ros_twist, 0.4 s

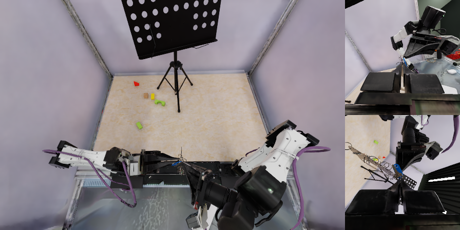R -39 -4 373, 41 84 -35, -26 47 84, 2. L -14 29 357, -9 -89 44, -96 -3 -27, 2. Camera -111 19 860, 48 3 -87, 0 -100 -4

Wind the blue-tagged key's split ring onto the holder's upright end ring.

right_twist: {linear: {x: 0.002, y: 0.001, z: 0.000}, angular: {x: 0.01, y: 0.00, z: -0.03}}
right_gripper: {position: 0.000}
left_twist: {linear: {x: 0.000, y: 0.000, z: 0.000}, angular: {x: 0.00, y: 0.00, z: 0.00}}
left_gripper: {position: 0.000}
